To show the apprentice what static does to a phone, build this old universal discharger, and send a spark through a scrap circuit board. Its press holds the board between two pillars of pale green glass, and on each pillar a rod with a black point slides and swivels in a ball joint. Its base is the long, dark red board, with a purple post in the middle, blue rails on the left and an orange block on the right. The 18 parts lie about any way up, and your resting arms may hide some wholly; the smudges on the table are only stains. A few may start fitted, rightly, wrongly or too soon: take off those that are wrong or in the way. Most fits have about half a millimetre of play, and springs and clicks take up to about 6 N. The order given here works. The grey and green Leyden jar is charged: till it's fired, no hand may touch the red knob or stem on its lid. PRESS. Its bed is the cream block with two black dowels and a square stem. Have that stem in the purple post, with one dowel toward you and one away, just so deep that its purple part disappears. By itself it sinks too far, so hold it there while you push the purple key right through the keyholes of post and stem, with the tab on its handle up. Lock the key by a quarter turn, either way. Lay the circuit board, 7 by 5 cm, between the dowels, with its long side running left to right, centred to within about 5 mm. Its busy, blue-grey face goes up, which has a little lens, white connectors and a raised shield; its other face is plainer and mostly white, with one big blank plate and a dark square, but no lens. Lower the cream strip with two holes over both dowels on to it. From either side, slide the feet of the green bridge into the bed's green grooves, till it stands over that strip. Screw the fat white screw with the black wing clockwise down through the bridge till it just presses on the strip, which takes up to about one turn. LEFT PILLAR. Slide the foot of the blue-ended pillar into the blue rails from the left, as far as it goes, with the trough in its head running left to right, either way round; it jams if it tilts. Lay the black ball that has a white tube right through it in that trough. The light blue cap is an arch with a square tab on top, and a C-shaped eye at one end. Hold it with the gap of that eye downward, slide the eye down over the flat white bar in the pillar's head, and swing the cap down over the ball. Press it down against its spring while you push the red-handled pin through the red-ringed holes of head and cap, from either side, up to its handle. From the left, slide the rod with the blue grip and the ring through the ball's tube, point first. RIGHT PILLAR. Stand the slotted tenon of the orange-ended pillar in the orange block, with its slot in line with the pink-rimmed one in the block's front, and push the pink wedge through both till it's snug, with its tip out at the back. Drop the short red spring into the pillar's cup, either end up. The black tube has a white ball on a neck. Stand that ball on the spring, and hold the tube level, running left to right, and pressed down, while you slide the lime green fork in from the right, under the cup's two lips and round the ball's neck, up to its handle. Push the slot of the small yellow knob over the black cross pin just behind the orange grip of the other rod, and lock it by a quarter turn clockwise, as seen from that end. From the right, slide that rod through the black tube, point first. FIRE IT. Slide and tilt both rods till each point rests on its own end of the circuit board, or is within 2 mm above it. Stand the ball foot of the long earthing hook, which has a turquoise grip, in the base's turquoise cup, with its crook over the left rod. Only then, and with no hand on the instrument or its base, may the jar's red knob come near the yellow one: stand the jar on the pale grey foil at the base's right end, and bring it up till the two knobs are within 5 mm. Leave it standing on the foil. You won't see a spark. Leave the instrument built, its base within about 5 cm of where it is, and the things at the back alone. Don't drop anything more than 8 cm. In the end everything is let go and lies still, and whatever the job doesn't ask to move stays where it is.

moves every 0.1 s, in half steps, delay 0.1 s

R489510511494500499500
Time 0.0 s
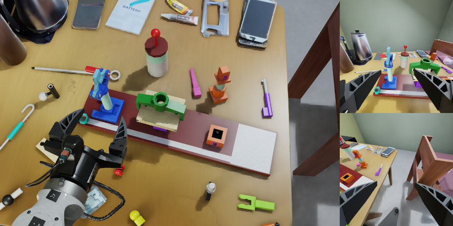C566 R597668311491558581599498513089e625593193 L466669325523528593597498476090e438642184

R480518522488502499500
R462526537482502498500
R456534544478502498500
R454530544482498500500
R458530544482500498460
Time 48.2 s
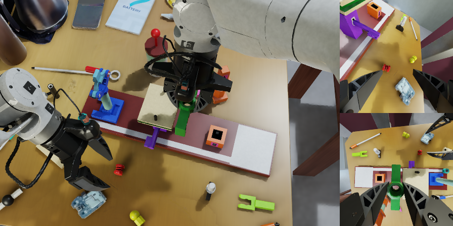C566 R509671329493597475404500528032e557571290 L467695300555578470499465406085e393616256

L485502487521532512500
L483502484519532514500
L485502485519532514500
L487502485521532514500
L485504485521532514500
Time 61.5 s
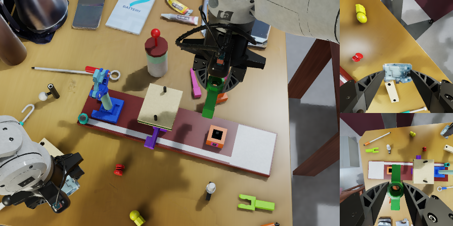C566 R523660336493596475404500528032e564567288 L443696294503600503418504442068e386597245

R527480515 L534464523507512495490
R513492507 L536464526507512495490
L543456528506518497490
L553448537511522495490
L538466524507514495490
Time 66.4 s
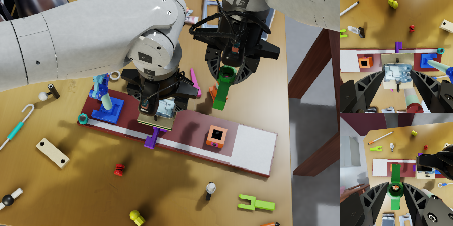C566 R528657338493597475404500528032e566566287 L495678333500600498405501530073e427590298

hold
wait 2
L500488500
L500476502
L494460501500498500500
L490450499500494500500
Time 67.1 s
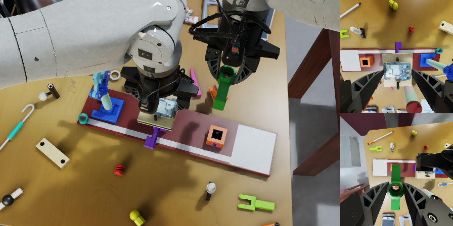C566 R528657338493597475404500528032e566566287 L495675332500600498405501530077e427588297

L468464495500482500500e473460483
L447482489502470500500e456466474
L427496485502464502469
L427500483500464500469
L453502487500478500481
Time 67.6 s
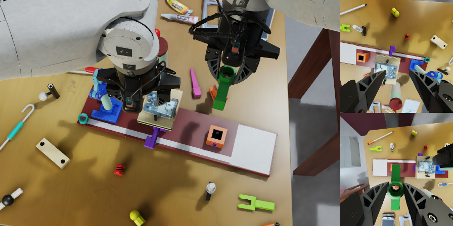C566 R528657338493597475404500528032e566566287 L484669330500600499400500508058e419582292

L451504487500478500500
L439506482500470500500e455492464
L449506487498476500500e467488471
L453506487500478500500
L441510484500470500500
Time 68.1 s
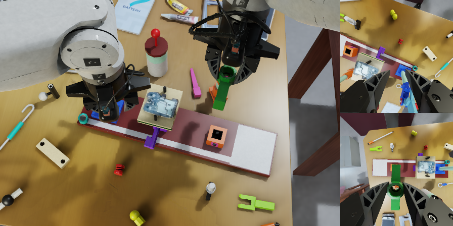C566 R528657338493597475404500528032e566566287 L472671327500600499401500486047e409581285

L449512485500476500500
L449514485500476500500
L441520482500472500500
L449520485500476500500
L451524485498476500500
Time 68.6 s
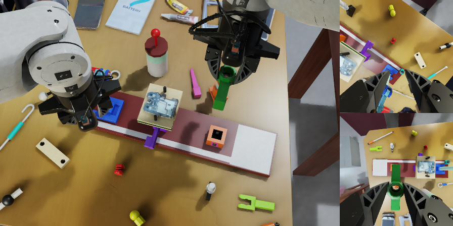C566 R528657338493597475404500528032e566566287 L458674324500600500407500463047e400583276

L445532483498472500500
L447532483498474500500
L452536481500476500500
L450542481500474500500
L450542479498476500500
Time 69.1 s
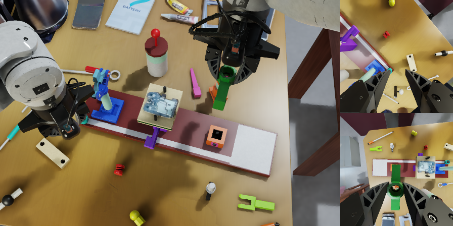C566 R528657338493597475404500528032e566566287 L446681321500600501418501443047e394587268

L456544482498476500500
L459544486498478500500
L463540484498482500500
L469532489498484500500
L477526490498488500500
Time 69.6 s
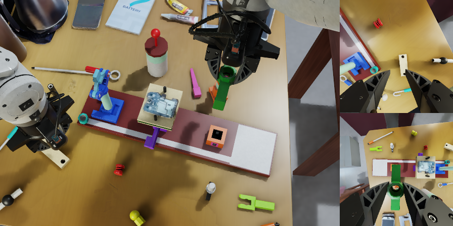C566 R528657338493597475404500528032e566566287 L436691318500600501429501429047e391590262

L483522492498492500500
L485520490498492500500
L487516493500492500500
L489516493500494500500
L489514493498496500500
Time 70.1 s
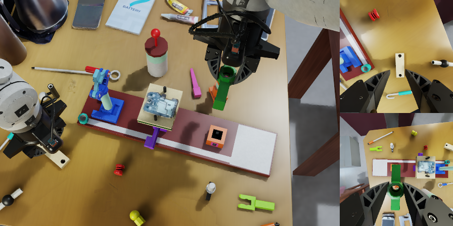C566 R528657338493597475404500528032e566566287 L433695317501600501434501425047e391591261

L487514493498494502500
L490512495
L494510495
L496506496
L498502496
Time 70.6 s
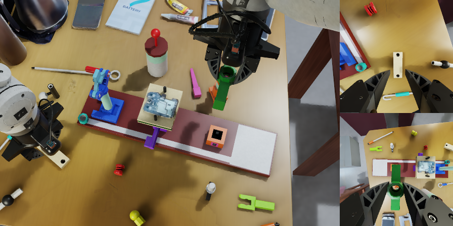C566 R528657338493597475404500528032e566566287 L431698317500600501437500423047e391591261

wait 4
L500518498
L500532498
L498534498498500500500
L498528498
L500522498
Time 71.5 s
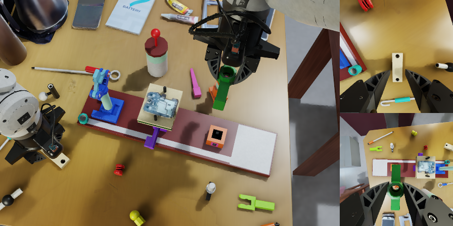C566 R528657338493597475404500528032e566566287 L430703316500600500437500423047e391592263

L502514498
L500512500
L500512500
L500516498
L502516500
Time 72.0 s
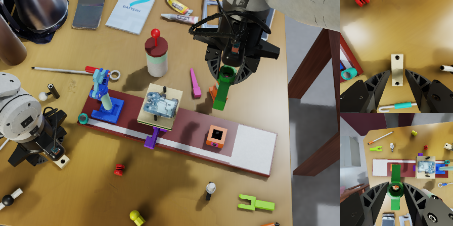C566 R528657338493597475404500528032e566566287 L431706316500600500437500423047e392593265

L500514500
L500506500498498500460
L500502500498498498460
L500500500500500500468
L502500500500500500474
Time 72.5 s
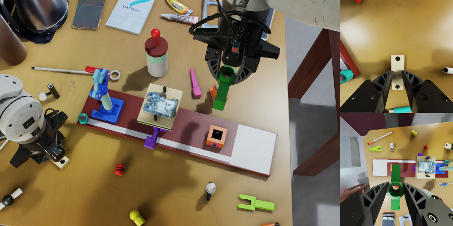C566 R528657338493597475404500528032e566566287 L430708316501600499437500422028e393594266

L502500500500500500473
L502500500500500500473
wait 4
L500490500
L500478500
L514452501502506498490
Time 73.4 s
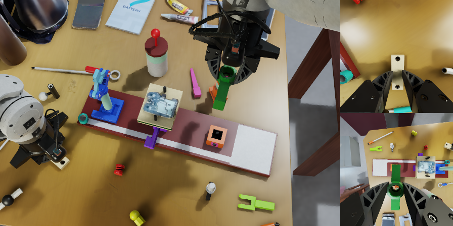C566 R528657338493597475404500528032e566566287 L431708315500600498437499422028e393593266

L528432503502512498490
L548418505502522498490
L562414504504528498490
L572416505504532498490
L576420507504534498490
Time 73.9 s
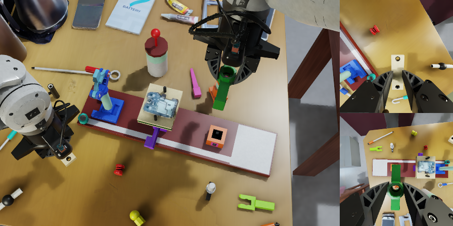C566 R528657338493597475404500528032e566566287 L441691314501600498425499434028e392590264

L579426512504536498490
L579432512504538500490
L573444513502536500490e528488543
L567454516502534498490e530490543
L545474510500524498490
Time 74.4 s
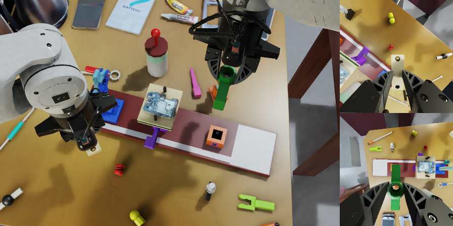C566 R528657338493597475404500528032e566566287 L460675315501600499408500460028e397585273

L545478514502524500490
L556472522502530500490
L544478518502522500490
L542484524502524500490
L554484527502532500490
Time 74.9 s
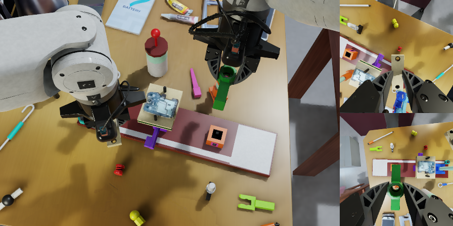C566 R528657338493597475404500528032e566566287 L472670318501600499402501482028e405582281

L542486520502520500490e539474530
L542490524502522500490e541474530
L549490537502530500490
L538492528502520500490
L534496525502518500490
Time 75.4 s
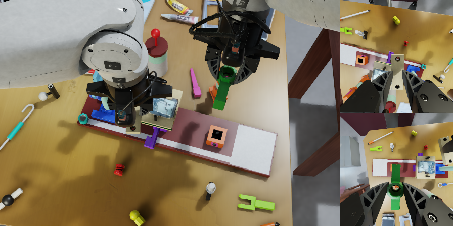C566 R528657338493597475404500528032e566566287 L483667324501600499400501505028e416578290

L537498530502524500490
L541496530502522500490
L524498518500512500490
L519504516500510500490
L516506518500510500490e523494510
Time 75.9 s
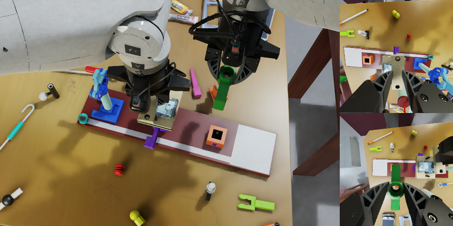C566 R528657338493597475404500528032e566566287 L491667330501600499402501521028e423578295

L519506516502510500490e523494510
L511504515502508500490
L511504513500506500490
L505504511
L503506506
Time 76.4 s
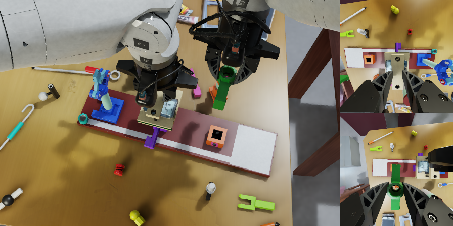C566 R528657338493597475404500528032e566566287 L495669333501600499404501527028e428578297

L502510504502502500490
L502514502
L502508502
L500502502
hold
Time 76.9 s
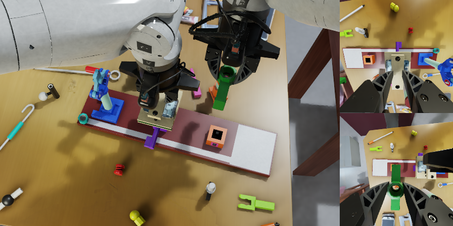C566 R528657338493597475404500528032e566566287 L495671333501600499404501529028e429579297

hold
L498502502
L498504502
L498508500
L498508500
L498512500
L498514502
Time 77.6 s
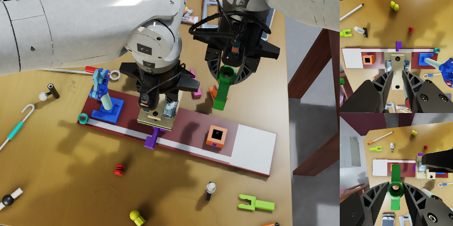C566 R528657338493597475404500528032e566566287 L495672333501600500404501529028e429580297

L498510500
L498510500
L500514502
L500512500
L498508500
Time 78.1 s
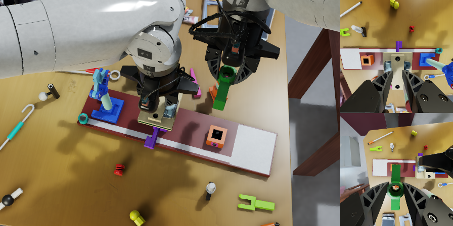C566 R528657338493597475404500528032e566566287 L495675333501600499404501529028e429582298

L498508502
L498506502
hold
hold
hold
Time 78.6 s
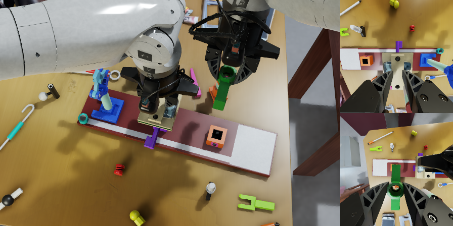C566 R528657338493597475404500528032e566566287 L495676333501600499404501529028e429582298

L500500500500500502514
L500500500500500502510
L500500500500500500508
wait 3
L500488500
L500476500
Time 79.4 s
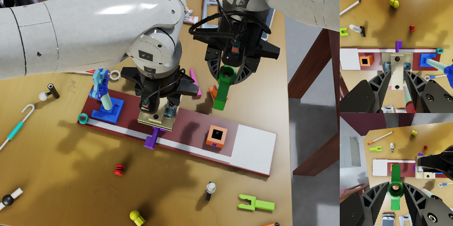C566 R528657338493597475404500528032e566566287 L495676333500600499404501528037e429582298

L492456503
L485444505
L461450508
L441464508
L437474508
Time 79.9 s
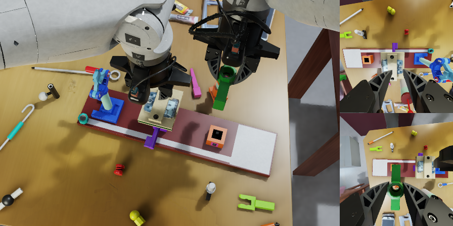C566 R528657338493597475404500528032e566566287 L490666334500600499404501529037e425577295

R490508495 L437478508
R481516490 L433478510
R475520486 L427476509
R464530478 L427476509
R454536473500498498490 L429476509
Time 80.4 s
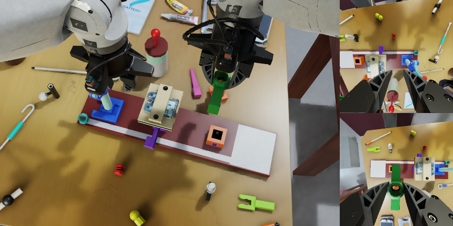C566 R524660336492597475404500529032e565566288 L473661335501600499404501529037e413576288

R453538469 L435480508
R466524479 L455486506
R471520485 L470490503
R469520489 L476492504
R469520487 L478492504
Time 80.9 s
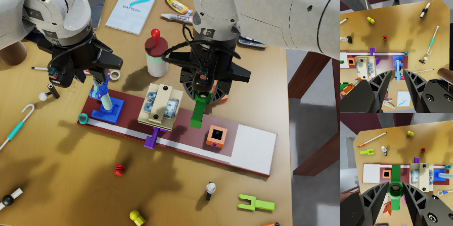C566 R516667331493597475404501529032e561568289 L461657337501600499404501529037e407576282

R475514490 L482494504e497486494
R481512492 L486494503e499484494
R483510492500500498490 L488494503
R486508495 L492494503
R486504497e498510504 L494498501
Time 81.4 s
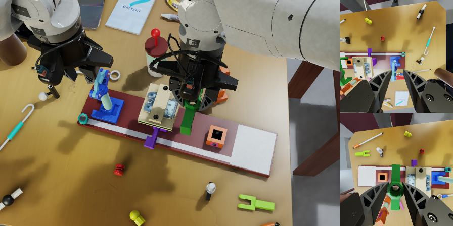C566 R511670329494597475404502529032e558570289 L458656337500600499404501528037e405574280

R486502499
R484502500
R488502503
R488502499
R492500499
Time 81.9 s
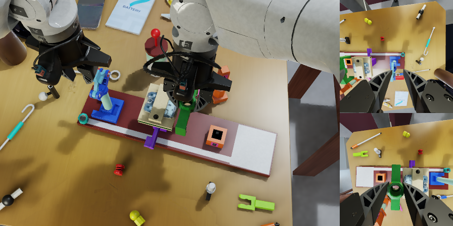C566 R509671329494597475404502529032e557571290 L457656337501600499404501528037e406572279

R494500499
R494500499
R494500497
R496500498
hold
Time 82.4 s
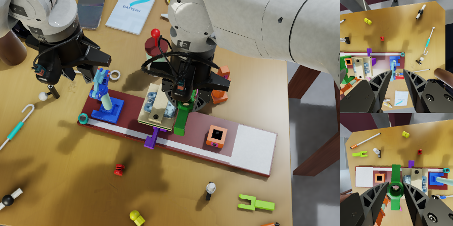C566 R508671330494597475404502529032e556572290 L457656337500600499404501528037e406572279

hold
R496500498500506502490
R496502496500512504490
R496500500500508502490
R496500504
R496500504
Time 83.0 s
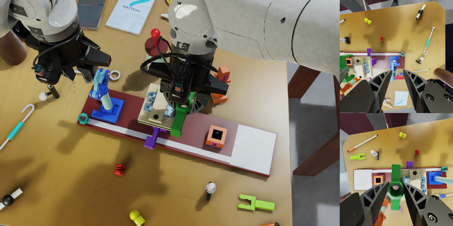C566 R507671329492597475406501534032e557571290 L457656337501600499404501528037e406572279

R494500503
R495500508500498500490
R493500505500494500490
R492500503500492500490
R494500503502494500490
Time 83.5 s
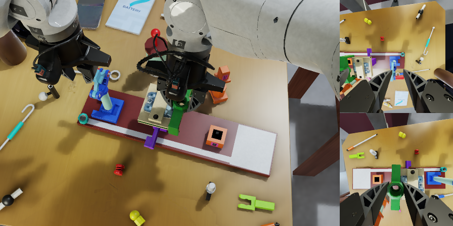C566 R506671330493597475405501531032e555573290 L457656337501600499404501528037e406572279

R492500501
R494500501
R490500503
R489500505
R489500505
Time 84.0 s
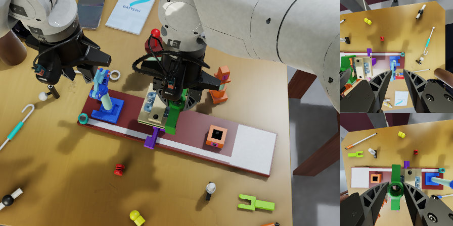C566 R503671330493597476404500530032e553573290 L457656337501600499404501528037e406572279

R494500503
R492500501
R492500503
R490500503500498500490
R494500503
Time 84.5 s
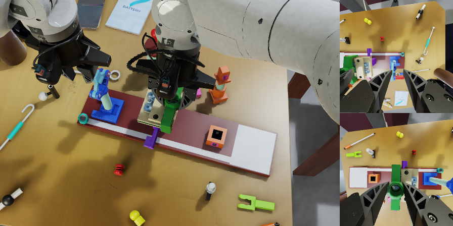C566 R501671331493597476404500529032e551575290 L457656337501600499404501528037e406572279

R492500503
R492500503
R488500503
R492500503
R492500503
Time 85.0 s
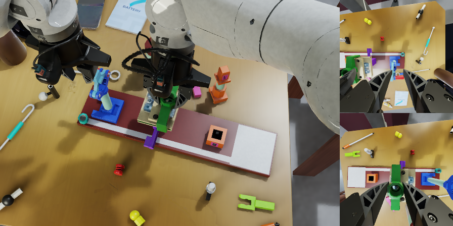C566 R499671332493597476404500529032e549576290 L457656337501600499404501528037e406572279

R492500503
R490500503
R494500501
R494500501
R492500503
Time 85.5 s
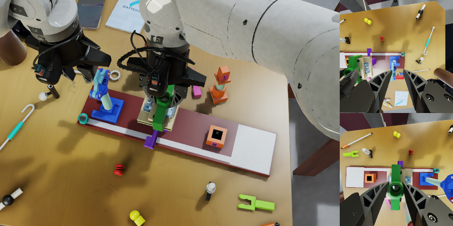C566 R497671332493597476404500529032e547577290 L457656337501600499404501528037e406572279

R488500503
R492500503
R494500503
R494500503
R496500502
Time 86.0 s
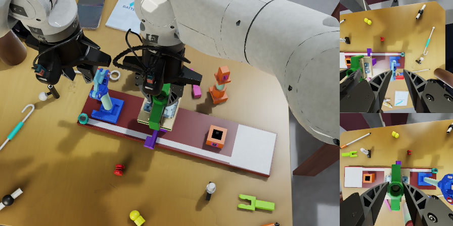C566 R495671333493597476404500529032e546579290 L457656337501600499404501528037e406572279

hold
hold
hold
R500500500500498500514
R500500500500498500510
R500500500500500500509
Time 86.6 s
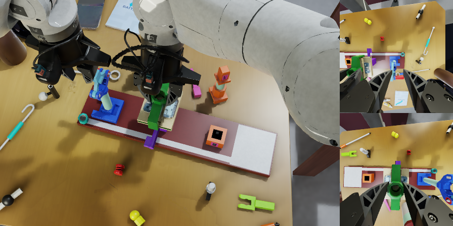C566 R495671333493597476404500528037e545579290 L457656337501600499404501528037e406572279

hold
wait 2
R502490502
R501478506
R505462507
R510454505500502500500
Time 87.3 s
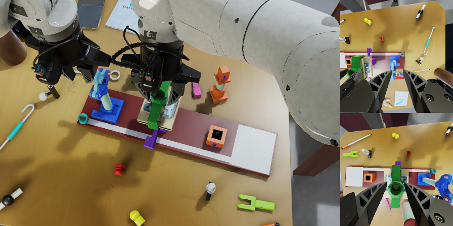C566 R495668333494597475404501528041e546577290 L457656337501600499404501528037e406572279

R526468478500508500492
R539486454500510502492
R538494455498506500495
R540504456498508498500
R541510448500510500500
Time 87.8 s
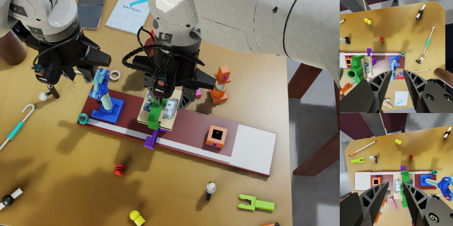C566 R501663326491597475406500534034e555567288 L457656337501600499404501528037e406572279

R548512444500508500500
R546518444498508500500
R544524444498510500500
R543526448498510498500
R541532450500508498500
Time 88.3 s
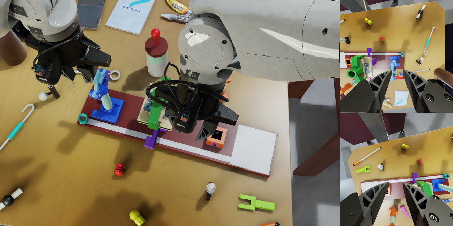C566 R510667312489596476409500541034e566560285 L457656337500600499404501528037e406572279

R539540452500508500500
R537542451498508500500
R532542461498506500500
R525542466498506500500
R523538472
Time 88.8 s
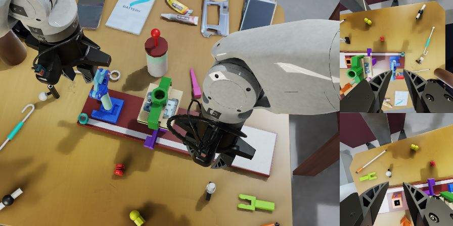C566 R518677301488597477412500547034e573559283 L457656337500600499404501528037e406572279

R518530478498504500500
R516524483
R511514491
R509512493
R507514495500504500500
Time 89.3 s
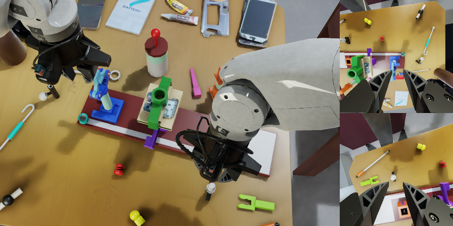C566 R521683297488596476412501548034e574562284 L457656337500600499404501528037e406572279

R509514493
R507512493
R507510495
R507510495
R509510495
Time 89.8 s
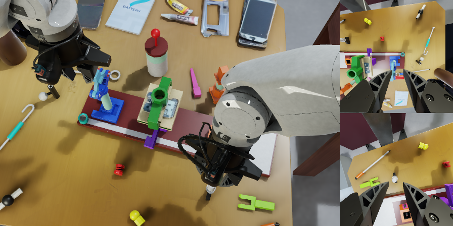C566 R522686296487596476413501550034e575563285 L457656337500600499404501528037e406572279

R506510497
R504506498
hold
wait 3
R500516498502502498500
R499528494
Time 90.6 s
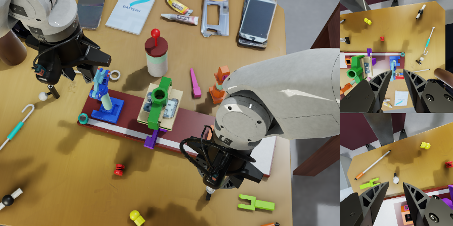C566 R523688295487596477414501550034e575564285 L457656337500600499404501528037e406572279

R499532488498502498500
R499526492
R498520496
R498512496
R498510496
